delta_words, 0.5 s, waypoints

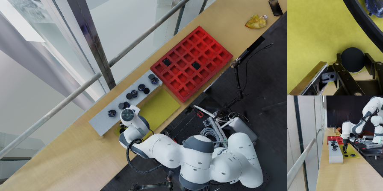R -74 1441 214, 0 100 0, -95 0 -30, 44. Camera 1466, 1 96 28, 100 -1 0

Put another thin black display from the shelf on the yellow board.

R right 1 down 1 near 1 tipaway 0 open 23
